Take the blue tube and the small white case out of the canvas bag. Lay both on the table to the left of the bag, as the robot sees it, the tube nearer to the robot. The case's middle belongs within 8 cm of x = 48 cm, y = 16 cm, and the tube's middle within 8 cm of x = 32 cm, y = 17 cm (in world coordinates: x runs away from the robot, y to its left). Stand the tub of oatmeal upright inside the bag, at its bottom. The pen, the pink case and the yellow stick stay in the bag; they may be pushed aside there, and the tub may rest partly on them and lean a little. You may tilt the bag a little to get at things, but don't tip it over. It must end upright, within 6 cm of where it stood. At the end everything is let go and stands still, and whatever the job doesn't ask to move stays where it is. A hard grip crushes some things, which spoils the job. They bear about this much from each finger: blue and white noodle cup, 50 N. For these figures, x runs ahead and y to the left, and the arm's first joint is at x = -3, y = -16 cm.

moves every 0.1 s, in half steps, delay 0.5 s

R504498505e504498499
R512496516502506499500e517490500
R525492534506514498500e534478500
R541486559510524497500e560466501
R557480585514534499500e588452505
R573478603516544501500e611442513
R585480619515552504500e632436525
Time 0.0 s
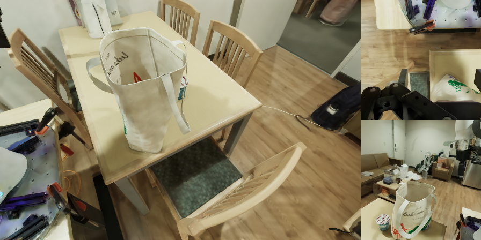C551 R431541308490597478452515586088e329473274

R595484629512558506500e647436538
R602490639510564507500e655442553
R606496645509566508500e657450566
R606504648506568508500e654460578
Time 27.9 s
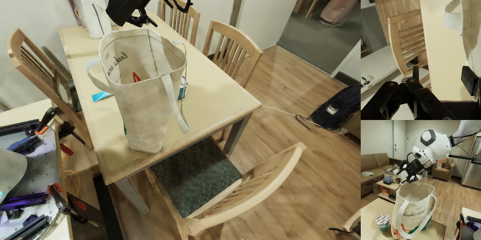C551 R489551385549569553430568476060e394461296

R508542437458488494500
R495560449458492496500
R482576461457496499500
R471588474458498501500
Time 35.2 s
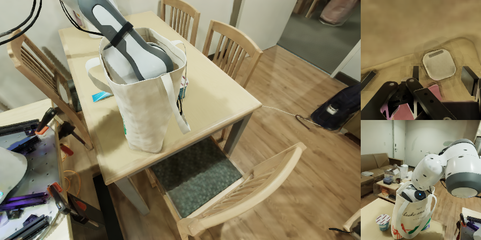C551 R475646346526593475458488410060e407509362

R506510495
R504506499
hold
hold
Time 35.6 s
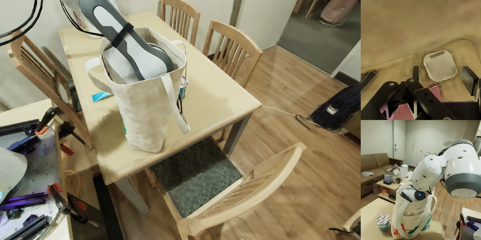C551 R476647346527593475460487409060e407510362

hold
hold
hold
hold
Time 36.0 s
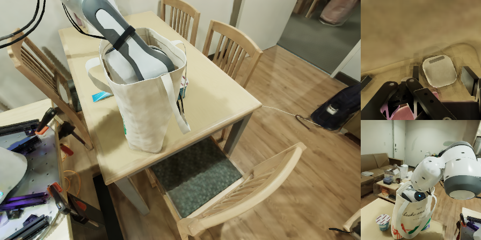C551 R477648345528593474462486409060e408511363

hold
hold
hold
hold
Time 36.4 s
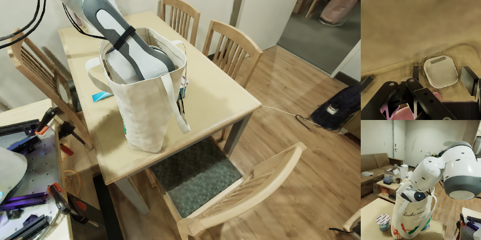C551 R477648345528593474462486409060e408512363

R498498497500500500460
R499498498500500500460
R497498500500500500460
R497498500500500500460
R497498500500500500460
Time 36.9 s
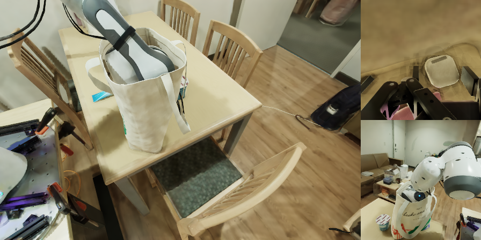C551 R477648345528593475461487409060e408512363

R497498500500500500460
R497498500500500500460
hold
hold
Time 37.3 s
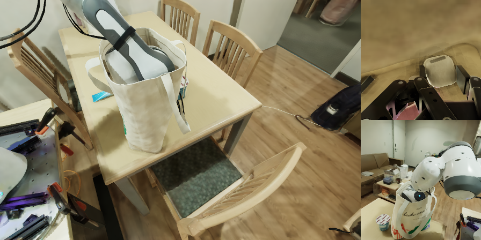C551 R477648345528593475461487409044e408511363

hold
hold
hold
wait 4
R494468512508514497490
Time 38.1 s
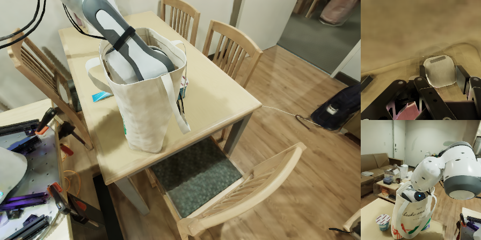C551 R477648345527593475461486409044e408511363

R488438524515530497490
R493400538526536495490
R501374549536538496490
R507368550540540493490
R509370543540542490490
R507378537536546488490
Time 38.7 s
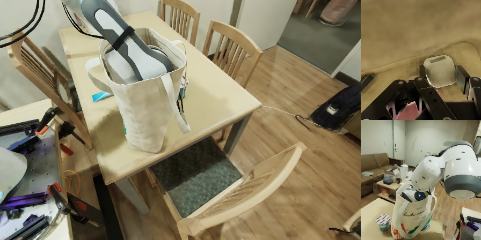C551 R476647346527593475459488410044e407509362

R504388536533548488490
R505380534528538484490
R510368530526526481490
R515354524525518479490e431416436
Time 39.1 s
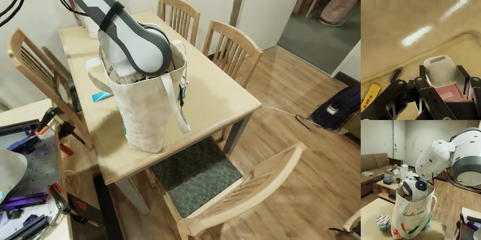C551 R477631353526595486444503417044e405497357

R517344517523512478490
R525338511525504479490
R533338511527494480490
R543340511531484482490
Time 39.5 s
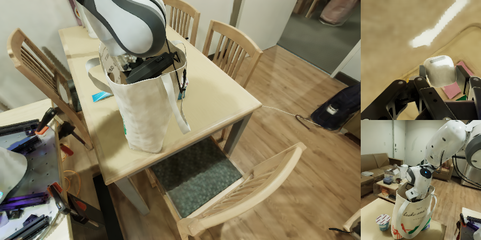C551 R480613358531595496430520431044e399485349

R551340509534474482490
R558342515537466480490
R561338519538462477490e519454333
R563354548534470475490e513472386
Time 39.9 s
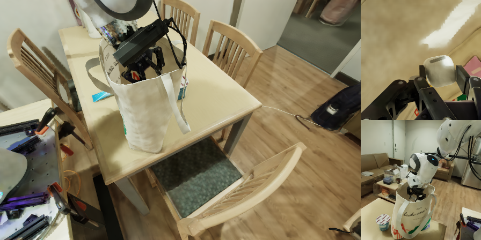C551 R483591361540591505430534437044e390474339

R560372582530478473490
R550410602521488477490
R542442611512494479490
R538464609509498481490
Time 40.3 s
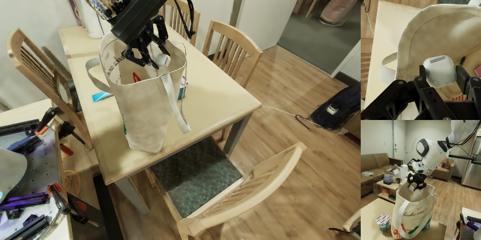C551 R489571362545586523441548436044e390464320

R535480581502500486490
R536484576502502486490
R538484576503504488490
R539482588508506487490
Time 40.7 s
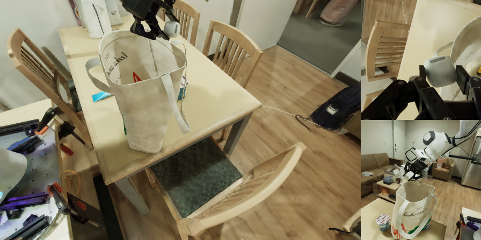C551 R495553372549576543453565440044e391461307

R536486573505504489490
R528494576506508491490
R523498582508512491490
R518500596511514492490
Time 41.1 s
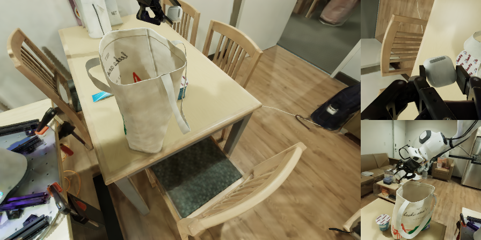C551 R497550386553570547457571443044e391462311

R514504579507510492490
R496522570505514496490
R483534562504520499490
R468544565506526501490
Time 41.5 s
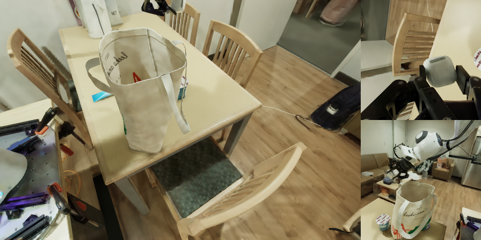C551 R499547397557565550458575449044e391463314

R470540554503522500490
R461546541497520502490
R457550526492522503490
R448558521491524504490
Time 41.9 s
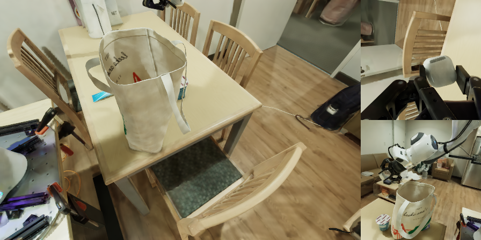C551 R498548408562561549457579456044e391463318

R456546515491518504490
R452546515491516504490
R451546514489516505490
R443554514488518507490
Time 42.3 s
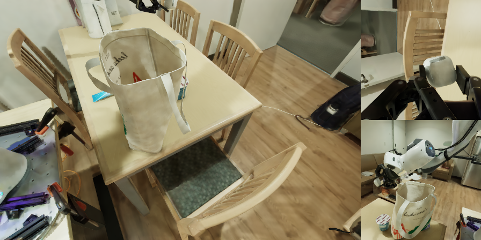C551 R491554416565562544450579464044e386464322

R452540515489514505490
R453544517488514507490
R453550517485514506490
R449560518483516507490
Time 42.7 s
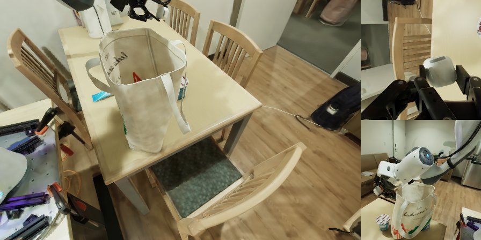C551 R483563418567566534443575466044e383464323

R461550518486512505490
R463556520485512506490
R464562519483514507490
R461572521480516510490
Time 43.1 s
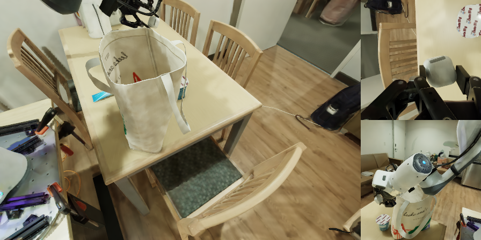C551 R475571419565572525436570467044e381464325

R474558522485512506490
R482560526483510507490
R483566525483512510490
R478576528481512511490
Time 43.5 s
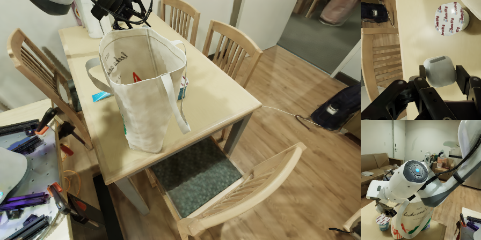C551 R466579420561577515429563467044e379465329

R486562528483510507490
R487570529483510510490
R486578528482510513490
R482588530480512517490
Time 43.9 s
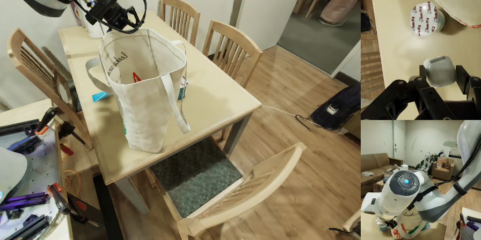C551 R458589420555583505422554467044e377468334

R491572529484510512490
R492578530485510513490
R491586529483510517490
R487598527482510523490
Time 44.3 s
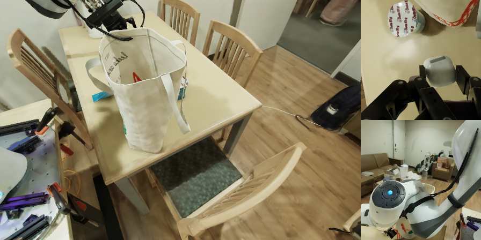C551 R452599421548588495416544467044e376472341

R490608527482510526490
R492614526482510526490
R495612526482512526490
R495614526483512527490
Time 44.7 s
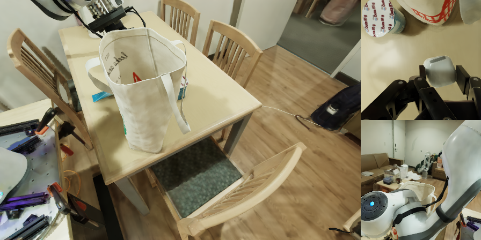C551 R447609422539591486411533469044e378478348

R497608527484510529490
R502600526487510527490
R505582524490508520490
R504572522490506517490
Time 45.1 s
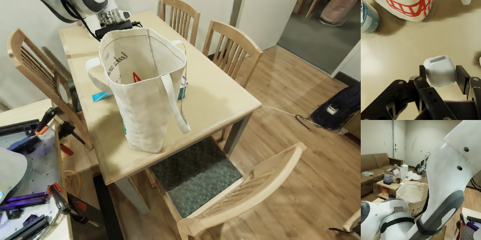C551 R444622422525594476406518471044e383486355

R503564520491506514490
R500558520492506513490
R503554518494506512490
R503550515494504509490
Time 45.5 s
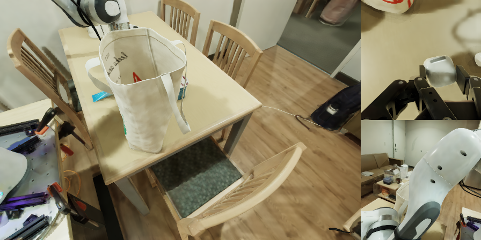C551 R442634423510595469403502475044e390496362

R504544512496504508490
R502542513496504508490
R501542512496506508490
R501542512496506508490
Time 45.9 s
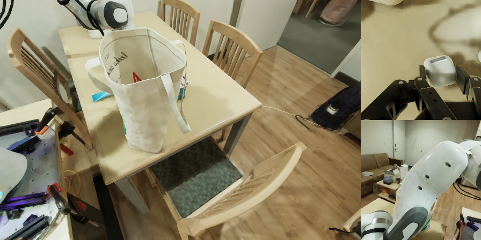C551 R441640424502594466403494477044e394503364

R503536510496504505490
R503532508
R503526508497504502532
R500524507497504502532
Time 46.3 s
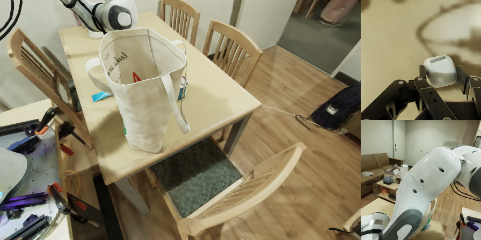C551 R441644424498593464403490478044e397507365

R500522507497504502532
R502524506498502501524
R503522508497502500516
R504518505499502498507
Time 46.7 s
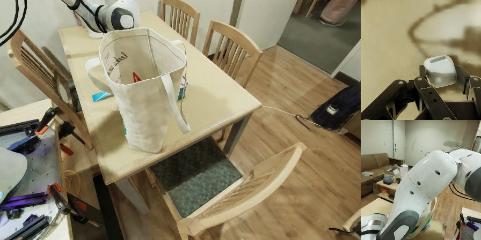C551 R441646425496593464403488478044e398509366

R502510503
hold
R501496502
R500494500
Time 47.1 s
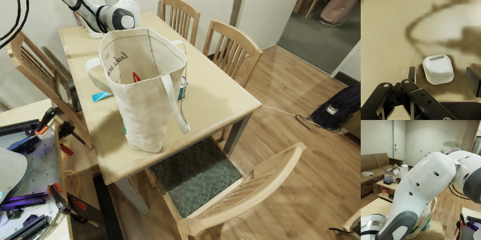C551 R441647425495593463403486479073e399511366

R499494498
R499496496
R499496496
R499496496
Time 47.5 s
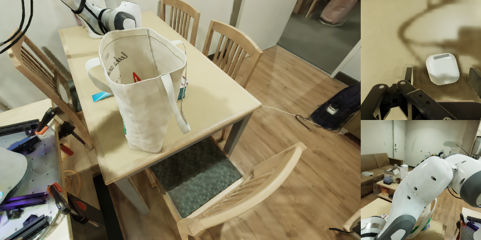C551 R442649426495593463403486479076e399514367

R499496496
R499496496
R499496496
R499496496
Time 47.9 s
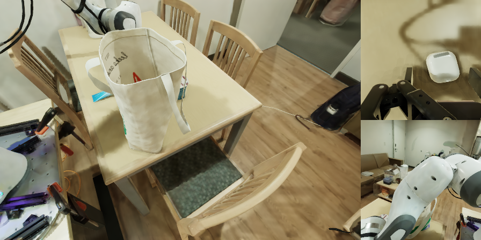C551 R442649426495593463403487480076e399514367

R499496496
R499496496
R499496496
R499498498
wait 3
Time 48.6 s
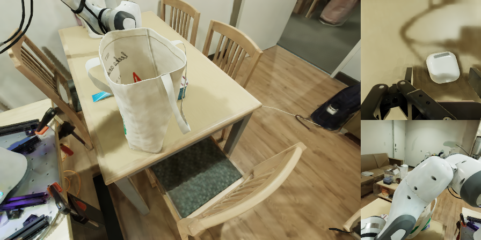C551 R442649426495593463403487480076e399514367

hold
R515460514502514493500
R532420526506526488500
R559396526507538485500
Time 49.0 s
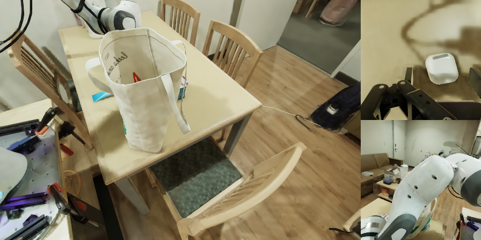C551 R442648426495593463403487480076e399512367

R580388521508544484500
R590410508509544488512
R593438501508544491512
R579462499506538495509
R578478498508538497500
R579484499508536497500
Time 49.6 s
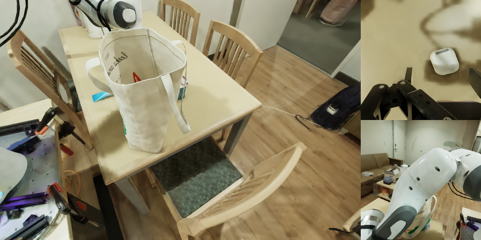C551 R446639428497594466401494492076e400509365

R580486501508536497500
R586488499507536500500
R590494498507536500500
R595498497509534498500
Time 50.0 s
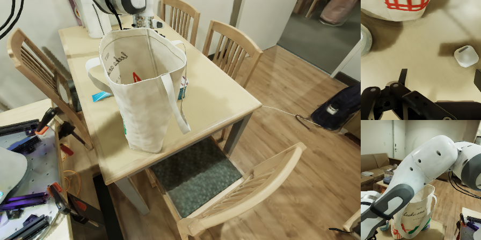C551 R460627427496595470401500513088e403504361

R568508505506524498500
R568512505504524499500
R572512504504526499500
R587512503507530500500
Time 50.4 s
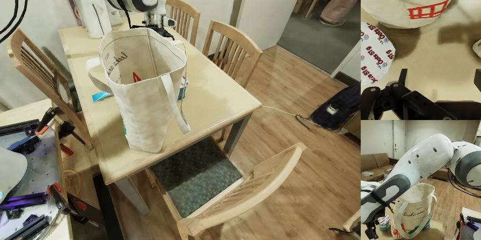C551 R472623424494596474405502531088e408504359

R571512505507522500500
R572524504507524500500
R568534508507524500500
R565540512507526500500
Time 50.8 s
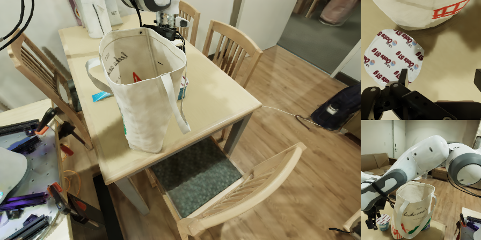C551 R483621421492597477410503544088e413506357

R552538514507520500500
R547536513506516501500
R539532513506512501500
R535528514506510501500
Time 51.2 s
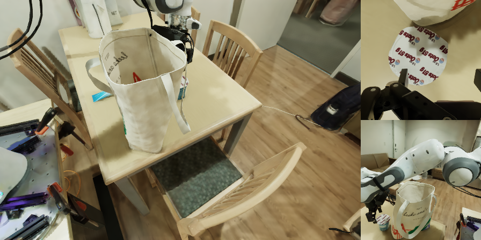C551 R494621418490598481417503556088e419511355

R531526515506508501500
R526524515506508501500
R522522516504506502500
R519522516504506502500
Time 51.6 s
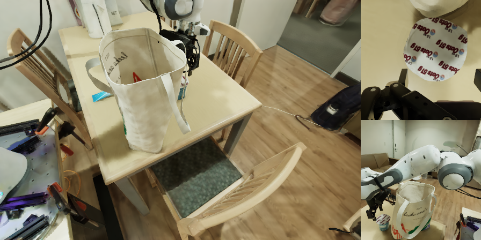C551 R502625417489598484424502564088e423517354

R519522516504506502500
R521522515506506501500
R516520515506504501500
R511518515
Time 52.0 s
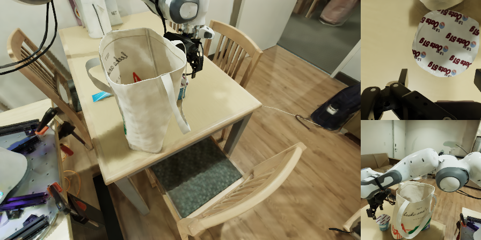C551 R506626416489598485427502568088e426520353

R506516518
R504514519
R503514520
R501514519
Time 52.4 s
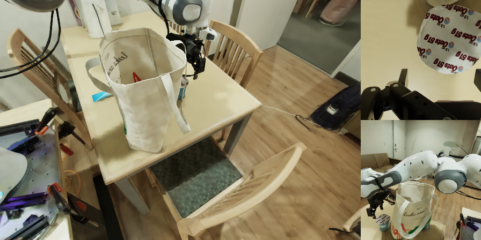C551 R508627415488598486429502570088e427523353

R503512515
R507506510
R508500507
R507494502
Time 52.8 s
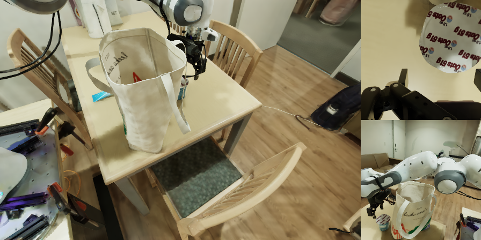C551 R509628415488598486430501571088e428524353

R503494500
R502496499
hold
hold
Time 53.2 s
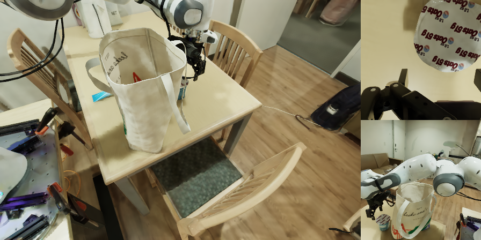C551 R508630417487598488430500572088e428527353

hold
hold
hold
hold
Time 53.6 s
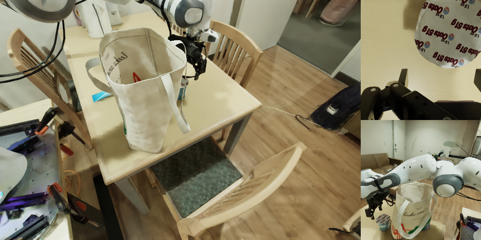C551 R509630418488599488430500571088e428528353

R486500508
R475498516498496501500
R475520516
R477538512
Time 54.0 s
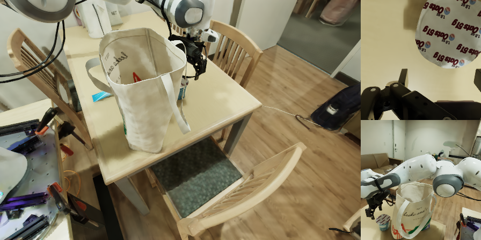C551 R509630418488599488429500571088e428528353

R485550506
R494548502
R496536501
R494524499
R493512500
R488504497
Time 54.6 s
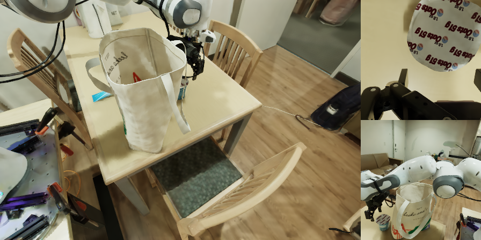C551 R506632419487598487428500570088e427529354

R484498495
R478492494
R478488494
R475486493
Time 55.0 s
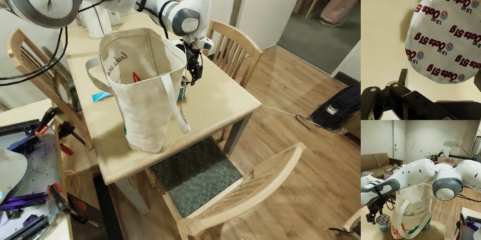C551 R506638417486598486428500570088e428531354

R475486493
R479488495
R483488497
R484490499
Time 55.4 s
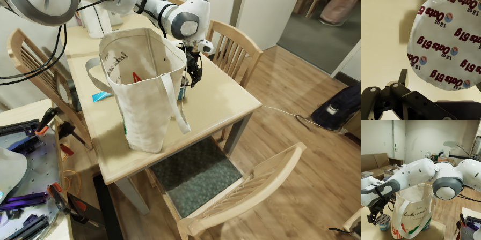C551 R505640416487598486428500570088e427530354

R486492501
R487492502
R487494499
R491496494
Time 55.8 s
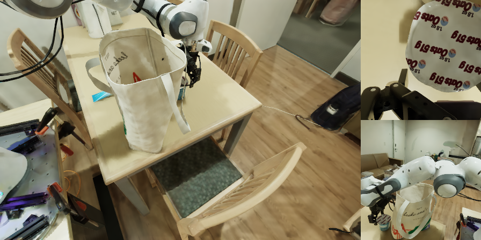C551 R504639415487598486428500570088e426526354

R494500492
R498504491
R501504494
R503504498
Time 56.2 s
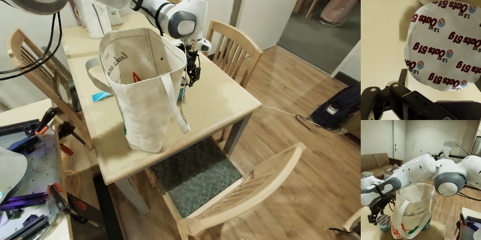C551 R503638416487598488428500570088e426525354

R504502499
R503502500
R503502500
R503502500
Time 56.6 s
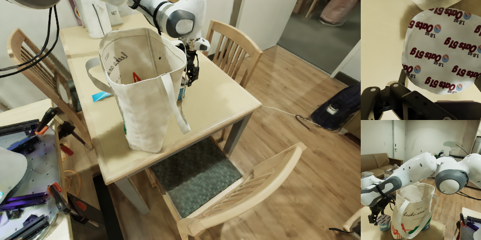C551 R502637415487598488428499570088e425522354

R503502500
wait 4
R503502500500502500460
R503502500500502500460
R503502500500502500460
R503502500500502500460
R503502500500502500460
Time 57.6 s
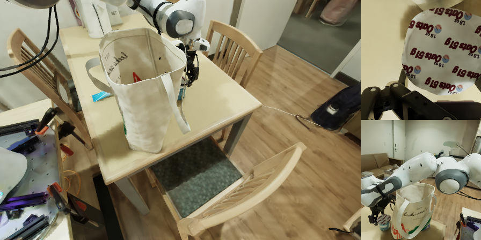C551 R502638415487598487428500569088e425522354

hold
hold
hold
hold
